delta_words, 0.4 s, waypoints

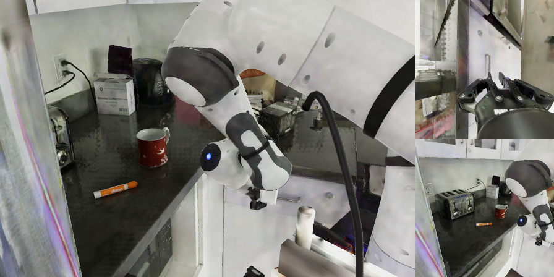R 196 616 908, 56 65 51, -25 72 -65, 28. Camera 539, 0 42 91, 100 0 0

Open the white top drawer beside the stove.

R right 38 down 54 away 49 ccw 1 close 1
